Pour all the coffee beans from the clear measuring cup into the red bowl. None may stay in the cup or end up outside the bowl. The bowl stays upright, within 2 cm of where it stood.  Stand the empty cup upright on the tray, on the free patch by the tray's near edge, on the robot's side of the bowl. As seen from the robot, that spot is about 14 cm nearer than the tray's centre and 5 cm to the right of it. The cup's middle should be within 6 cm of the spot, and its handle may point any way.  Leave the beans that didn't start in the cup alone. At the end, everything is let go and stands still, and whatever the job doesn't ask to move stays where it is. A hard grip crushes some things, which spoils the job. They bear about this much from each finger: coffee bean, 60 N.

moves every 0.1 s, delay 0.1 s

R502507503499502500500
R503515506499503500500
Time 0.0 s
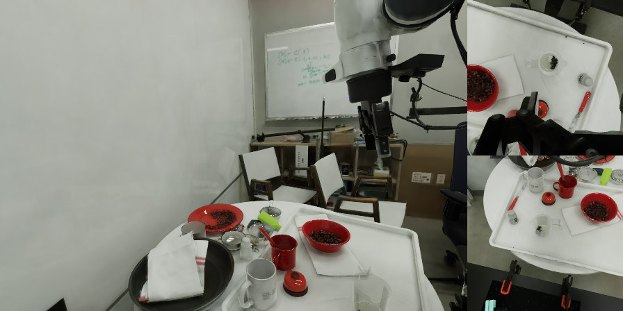C513 R575532365514598488471493405084e667441315

R506528511497506499494
R508538514496509499494
R506533512496508500495
R506536512496510500494
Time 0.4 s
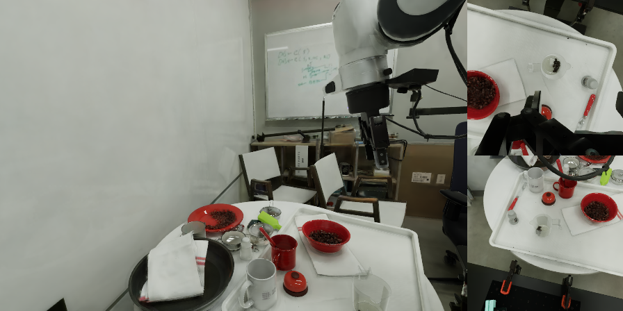C513 R577539368515598486467492406078e665441317

R505538511496511500494
R506541511495512499495
R507545511495514499495
R507546511495515498495
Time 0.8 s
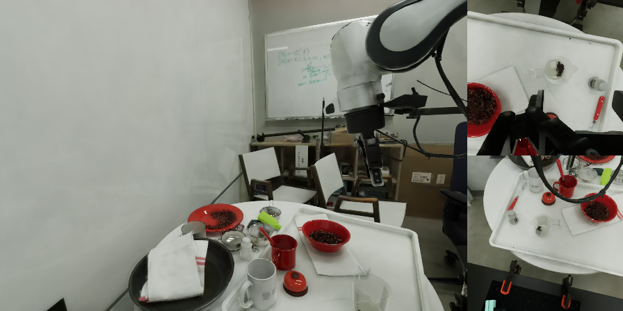C513 R579551371515597481459488410071e661441321

R507547510495516498495
R506547509494516498494
R505547507494517497494
R505546507494517497494
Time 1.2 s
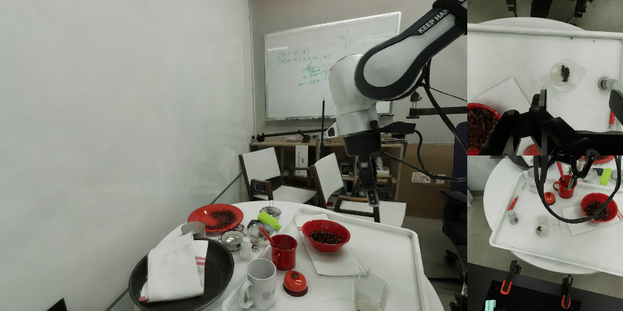C513 R582567374514595473445485418061e653443327

R505547505493519496493
R505547503493520495494
R504540502494518495495
R503540500494519494494
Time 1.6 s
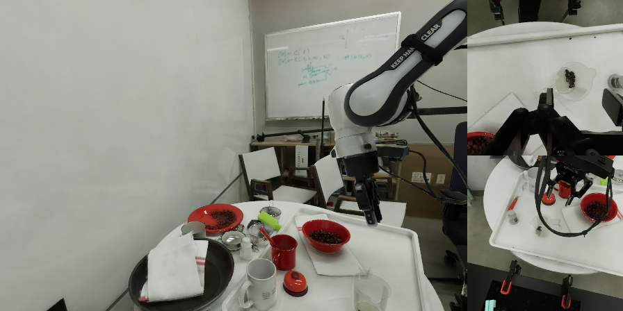C513 R585581375513592464431482430054e645446334

R501539499493520494494
R499529500495517495495
R498527500495517494500
R497524500495517494500
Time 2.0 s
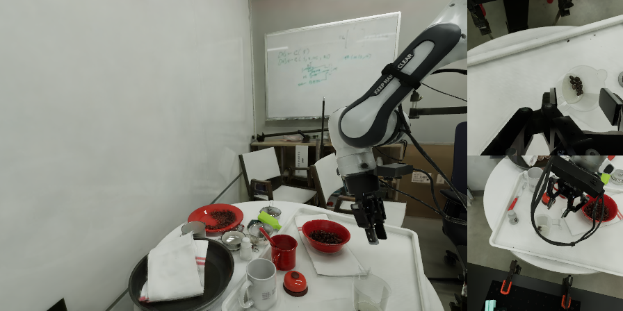C513 R587591373512589457420483442047e639450339

R496521499495516494500
R497520499495516494500
R497517500495515494500
R497514500496514495500
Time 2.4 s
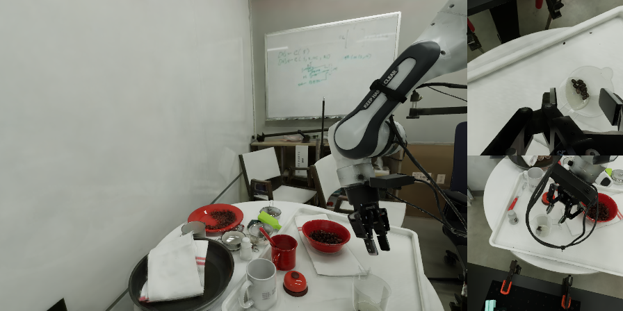C513 R587597372511586451412485455047e635453343

R496511501496512495500
R496507501497510496500
R496506501497511495500
R497506500496512495500
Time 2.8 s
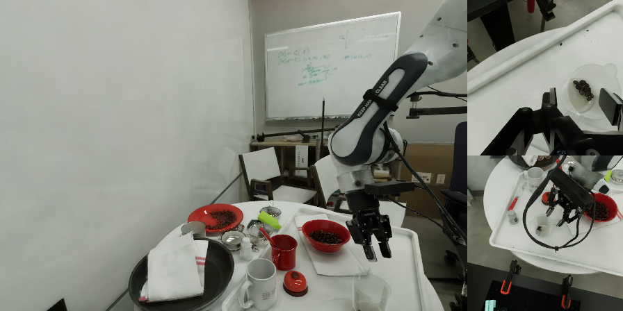C513 R587600371510585448408487462047e632455345

R497505499495512495500
R498504500495511495500
R498501500495510495500
R497499501496507496500
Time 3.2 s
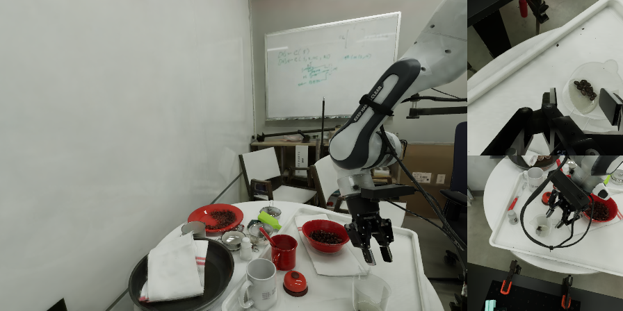C513 R587603370508583445405490471047e631456347

R497497501497505497500
R497497501497504498500
R497496500497503498500
R498496500497503498500
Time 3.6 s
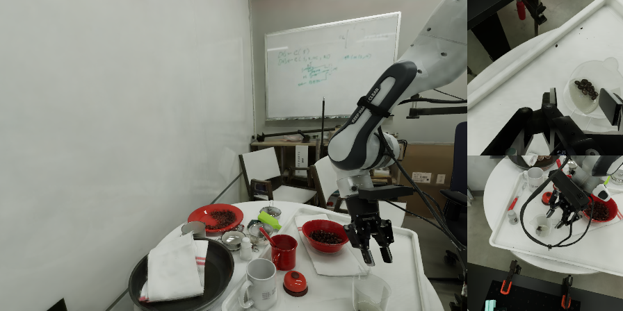C513 R587603370508582444404492474047e630457348

R498497501498503499500
R499499501
hold
hold
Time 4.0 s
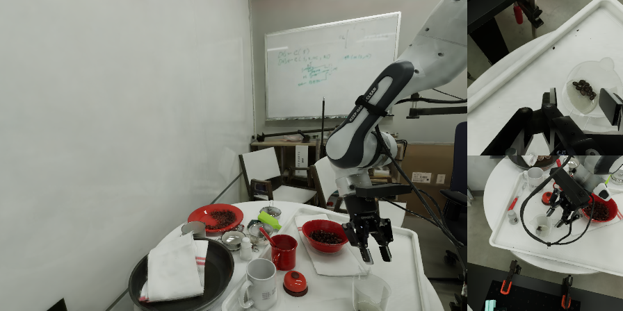C513 R586602371507581443403492477047e630457348

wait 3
R500508496
R501516493
R501525489501501500500
R501532487
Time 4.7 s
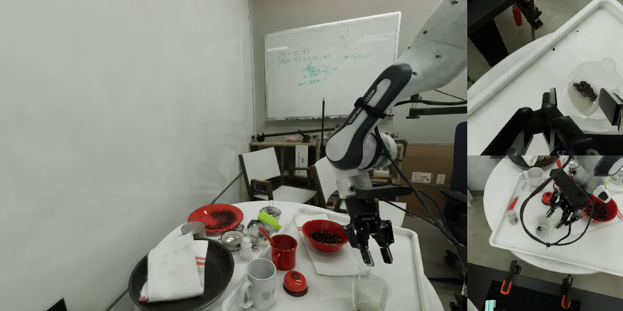C513 R586605369507581441403493479047e628459349

R501532486
R502530487
R502524489502498502500
R502520491502498502500
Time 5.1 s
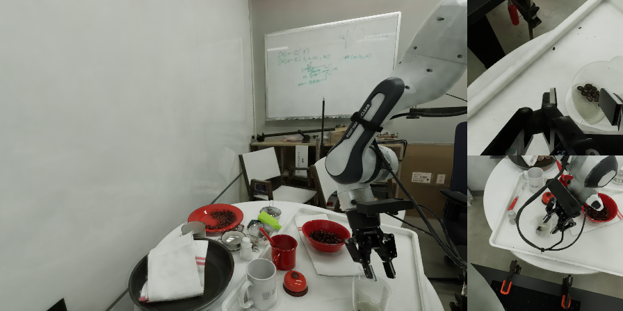C513 R587613366507580441402494480047e625462351

R501516492502498502500
R501514493503497502500
R501511495503497502460
R501507496503497503460
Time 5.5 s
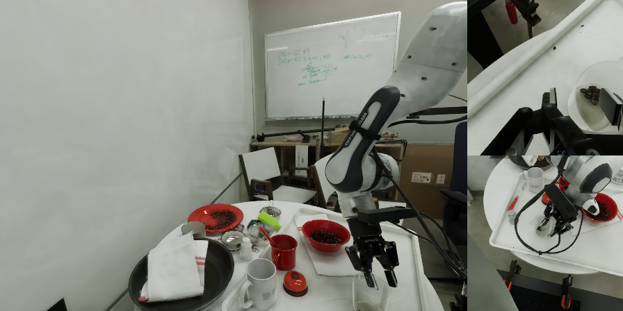C513 R587616364507580441402495480045e623464352

R501505497503498503460
R501504498503498503465
R502503498502498502475
R502503497502497502485
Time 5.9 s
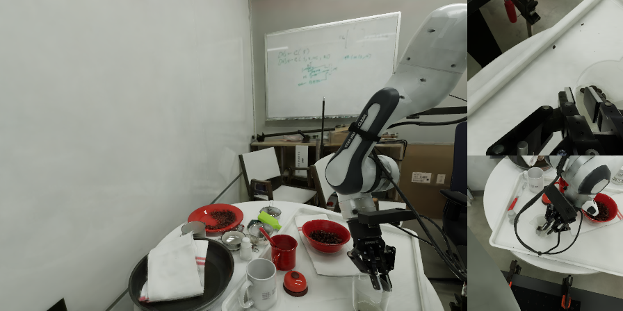C513 R587617364507580441402494480011e623464352

R502502497502498502494
R501502497502498501494
R501502497502499501494
R501502497
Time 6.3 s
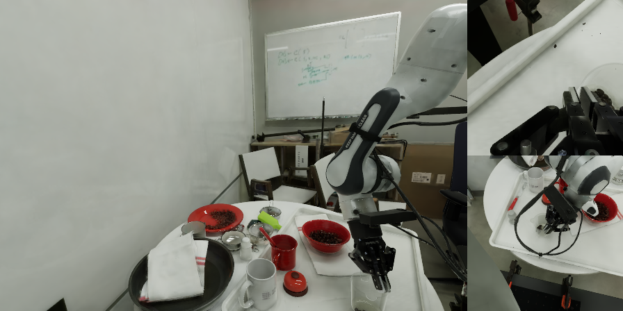C513 R587617364507581441402493479007e623464352

R501502497
R501502497
R501501497
R501501497
R501501497
R501496498
R501491498
R501484498
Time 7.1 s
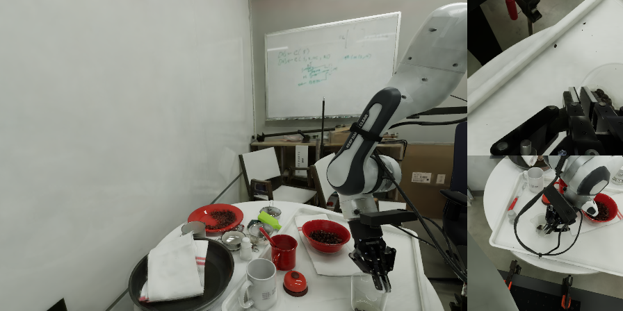C513 R587617364507581442403493479006e623463352

R501476498
R501470499
R502465499
R504464499
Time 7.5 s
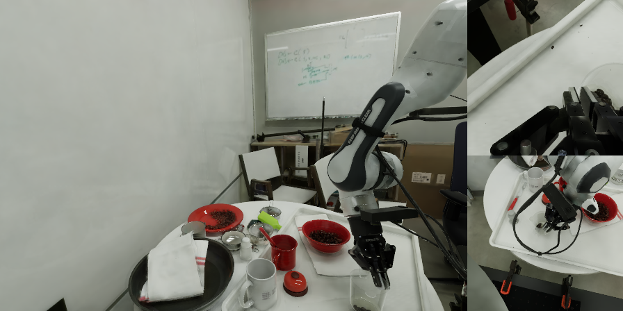C513 R586614364505582443403491478006e625462350

R506464499
R508468499500500497494
R509471499500500497494
R509478498500499496494
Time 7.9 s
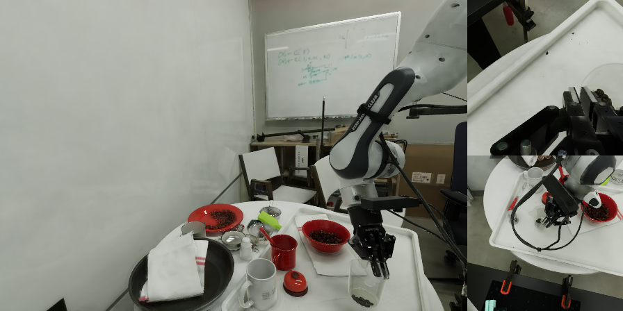C513 R585606364504582443403490479006e629457347

R509484498500499496494
R508488499499499496494
R508490499499500496494
R508491500500500496494
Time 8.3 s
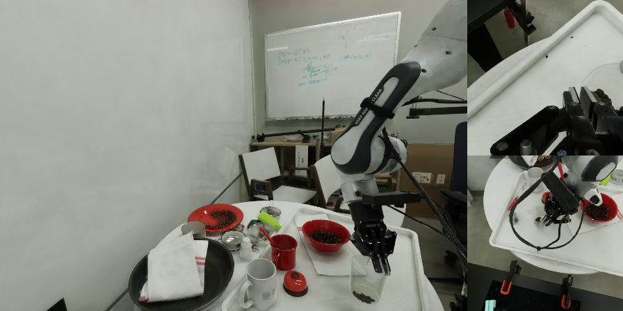C513 R585604364504582443403490478006e630456346

R508491501500500497494
R506492500
R504493500
R502496499
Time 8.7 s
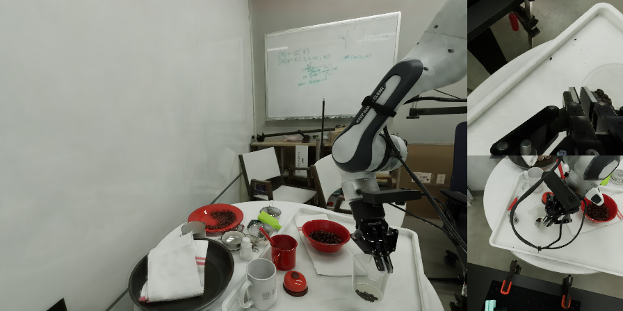C513 R587602364506582442403492478006e631455346

R501498499
hold
hold
hold
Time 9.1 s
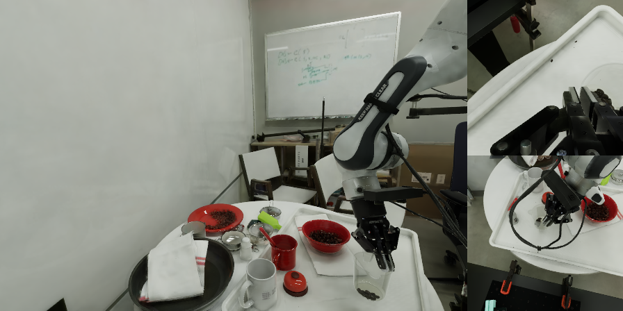C513 R587602364506582443403493478006e632454345

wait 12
R503494505503500499494
R506487508505500498494
R512476519511501495494
R516466527515502494494
R518465533518502494494
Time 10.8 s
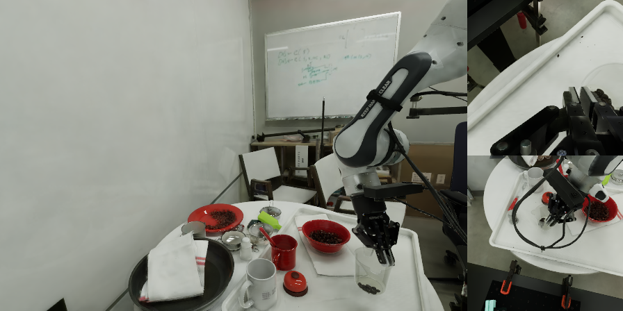C513 R590598369510585449403498477006e635452343

R518468535518502494494
R518473536518502494494
R517481538517502494494
R515487540517502494494
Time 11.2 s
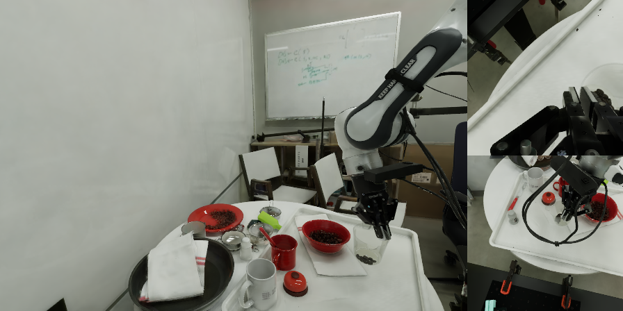C513 R595589382516592465403509479006e641448339

R514491541517502494494
R508494528512502496494
R506496530512502495494
R504497536513502495494
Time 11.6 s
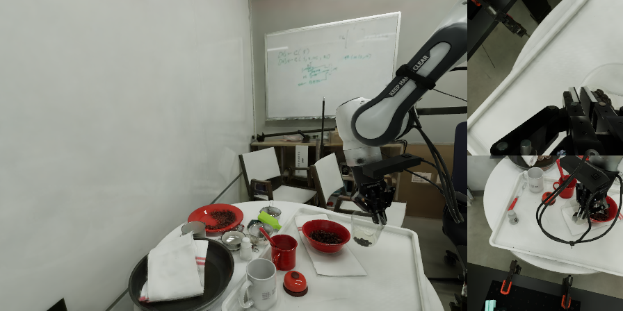C513 R599587392520595477403516482006e644447338

R504498542515501494494
R503501547517502493494
R502504550518502492494
R500507545516502492494
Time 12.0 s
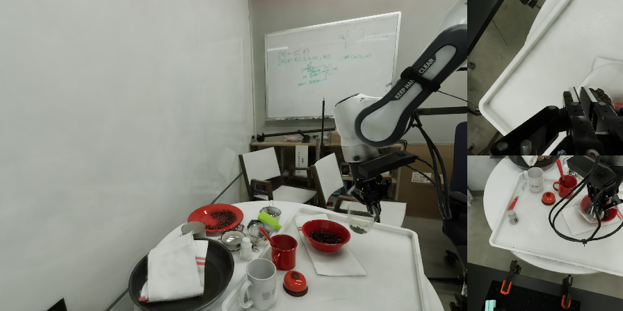C513 R601586404525597492404524487006e643448338

R498510546517501491494
R496512548519501490494
R495512538515501492494
R492513537516501492494
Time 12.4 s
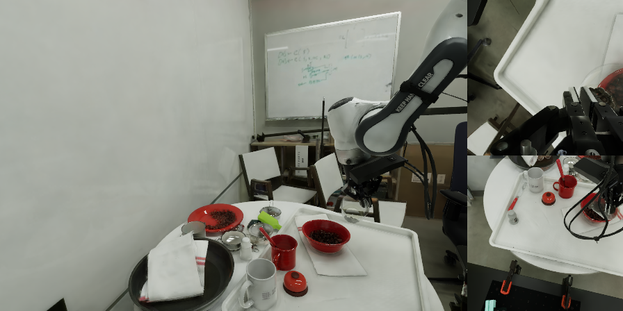C513 R602587417533594509406533494006e639450340

R491514538519502491494
R489514539522502489494
R487516537523502488494
R484517532524501488494
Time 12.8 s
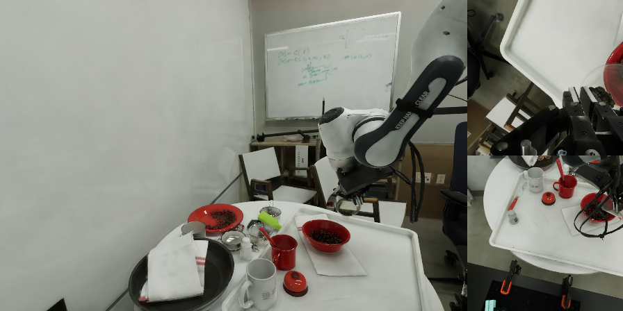C513 R601589428542586528410543505006e630455342

R483517528524501487494
R483516523524501487494
R484514519524502486494
R484512514524502485494
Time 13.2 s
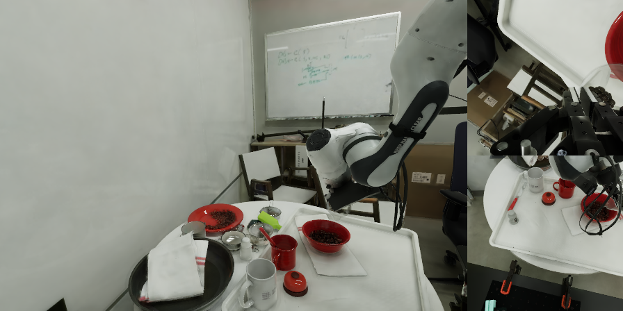C513 R597592434550574545414549515006e620461341

R483511511524502485494
R484510508523502485494
R485510506522502486494
R487509504520501487494
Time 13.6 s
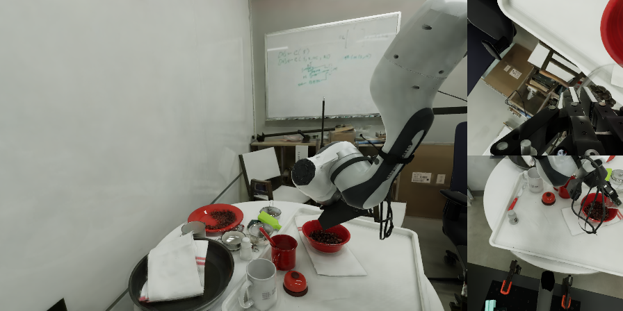C513 R592595435560553560422554532006e606472336

R489508503518501488494
R491507502517500489494
R492506501516500489494
R493506500515501489494
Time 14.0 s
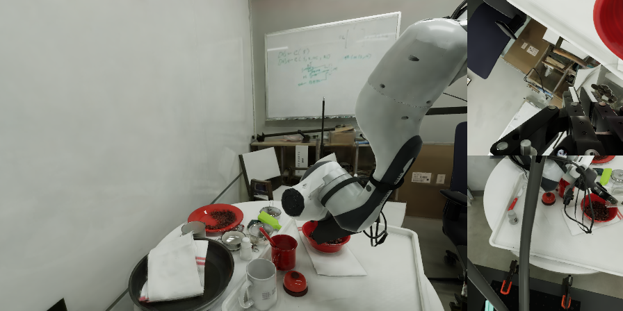C513 R589596434565536567427554542006e598481331

R493506498514501490494
R493507498513501490494
R494508497512501491494
R497508498508501493494
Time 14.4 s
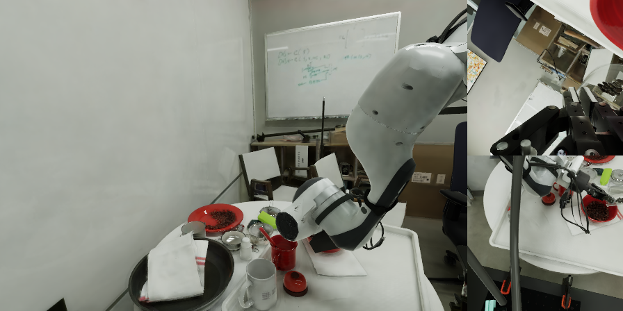C513 R587595433568521571431552550006e593489328

R499508499504501495494
R501507499501501497494
R502506499
R503505498
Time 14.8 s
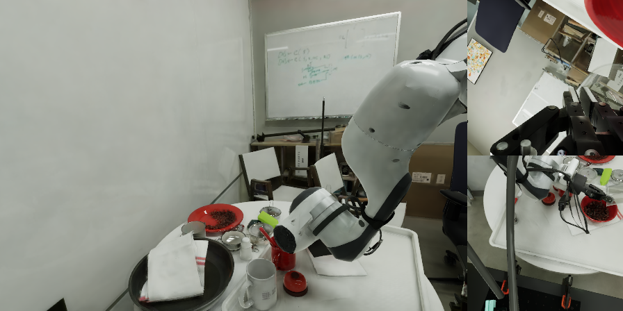C513 R586596433568516572432552552006e591493327

R503506498
R503506497
R502506497
R501505498
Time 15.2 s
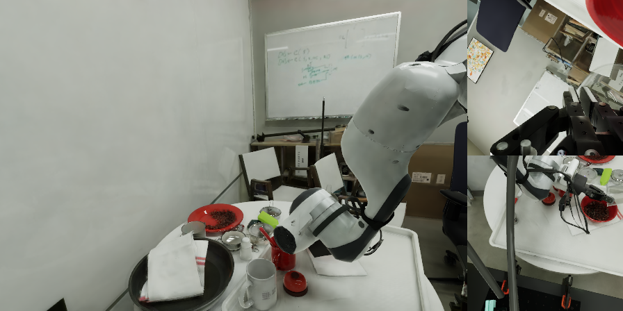C513 R587597433568515571433552553006e591494327

R500503498
R499501498
hold
hold
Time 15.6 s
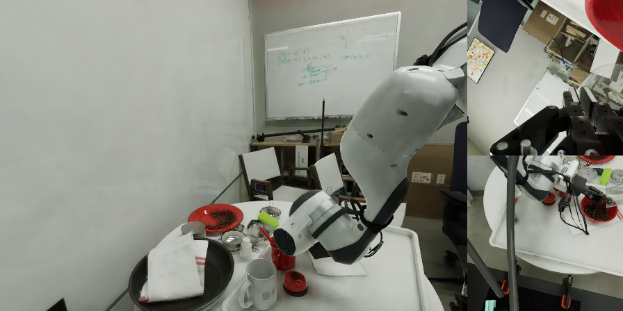C513 R587597433569515571434553553006e591495327

hold
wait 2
R503497497497501502494
R504495494495501503494
R508491488489501506494
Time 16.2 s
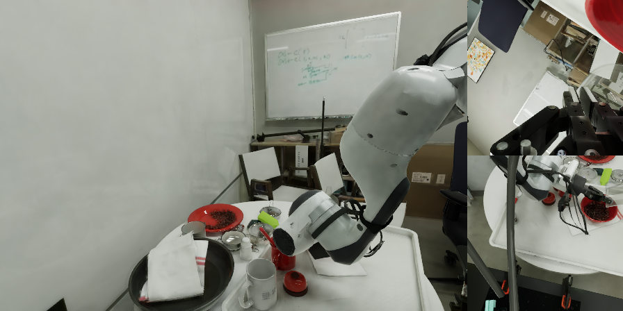C513 R587597432569516571434554552006e591493327

R513487483485501510494
R518486476479501514494
R523485470476501516494
R526486465474501518494
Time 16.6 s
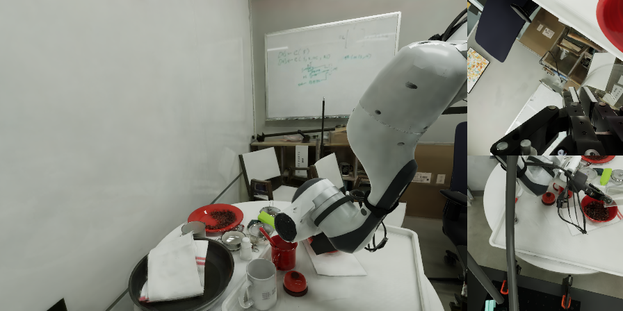C513 R589594429569530566431556546006e597483328

R528489461473501519494
R529493458472501519494
R529495457472501519494
R528498457473501519494
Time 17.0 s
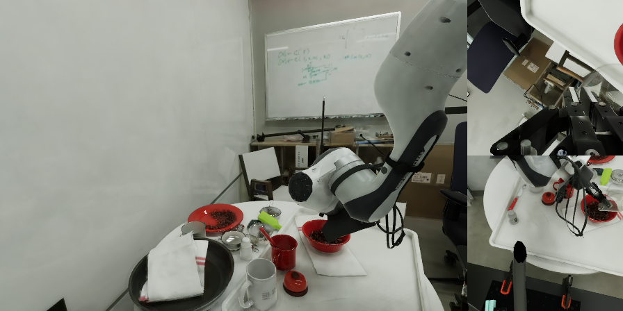C513 R596591421564555554424556533006e611466331

R527500458474500520494
R526502460475500520494
R525504460475500519494
R524505462475501519494
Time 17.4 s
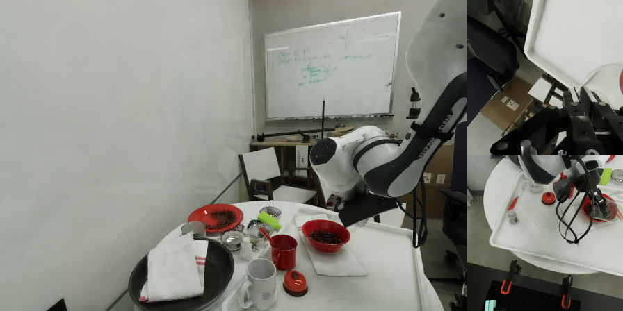C513 R603591413556573539417552522006e624455333

R522506464476501519494
R520508467477501519494
R519509470477501519494
R517511473478501519494
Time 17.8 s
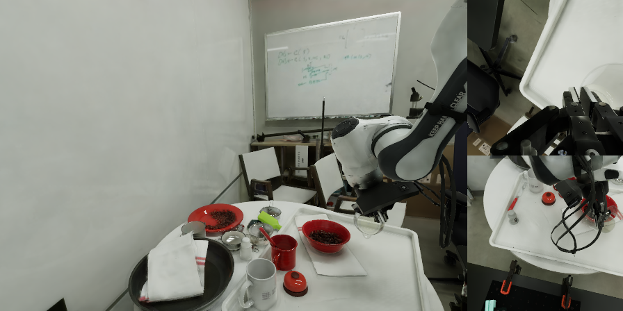C513 R610594404543589513410542511006e636450336

R516512476478501519494
R514514480479501519494
R514515483480501518494
R512517487480501518494
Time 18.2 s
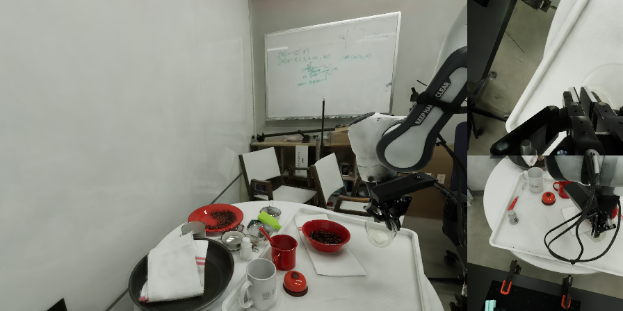C513 R614598398529595491405530504006e641449338

R512519490480501517494
R513522493480501515494
R512524496479502514494
R510525500479502513494
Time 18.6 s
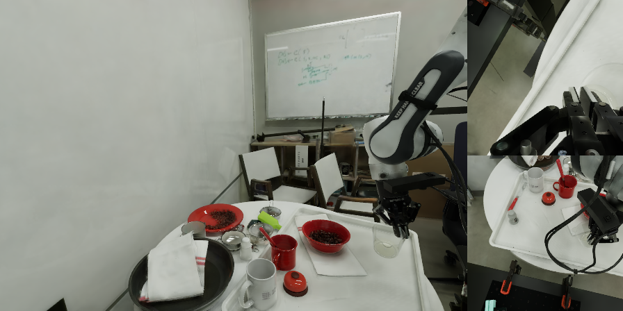C513 R618603394509594467400509499006e641451345

R508527503479502513494
R507527506481502511494
R506526507483502510494
R505527506488501506494
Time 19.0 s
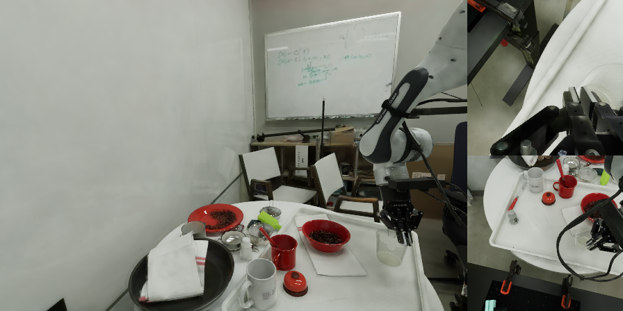C513 R619607393497586450400496499006e639456354

R504528505493501503494
R503526504496501500494
R503522502498502498494
R504515502499502498538
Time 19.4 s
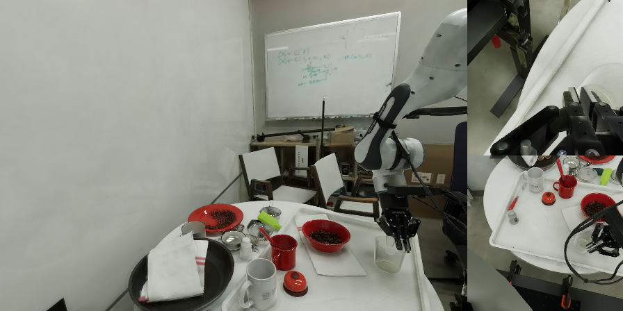C513 R619614394493582443400491499006e636463362

R505510503500502498538
R506506503500502498537
R507505503500503498527
R507505503500503497518
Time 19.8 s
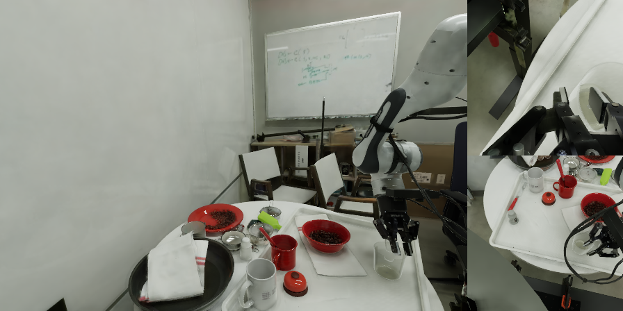C513 R619616394493581442400490499036e635465364

R507505502500503497508
R507505502500502497500
R505504502500502498500
R503503502
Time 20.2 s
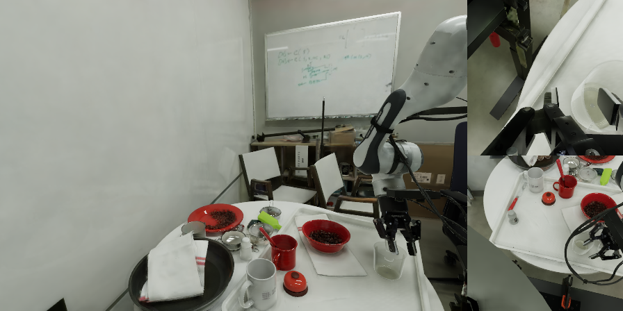C513 R620617394493581442400491500044e635465364

R502501502
hold
hold
hold
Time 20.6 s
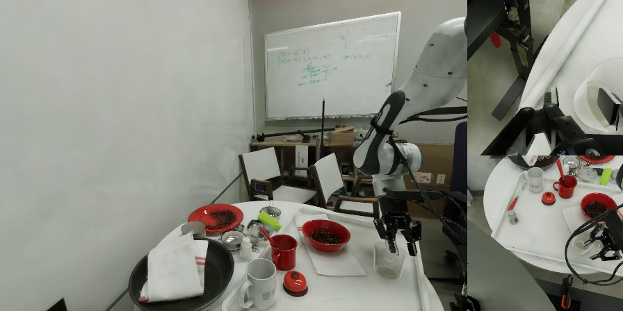C513 R620617395493581442400492502044e635466365

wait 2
R501494502
R501488505
R502476509
R502465510
